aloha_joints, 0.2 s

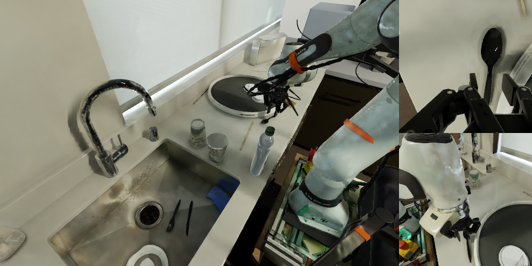R joints -19 -12 -28 -150 -8 139 64, 293 -305 221, 0 1 -100, 97 -26 -1, 36. Camera 138 558 824, 42 -59 -68, -81 -58 0
[-0.332, -0.203, -0.488, -2.614, -0.142, 2.434, 1.121, 0.41]

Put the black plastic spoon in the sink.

[-0.321, -0.157, -0.485, -2.632, -0.132, 2.502, 1.138, 0.41]
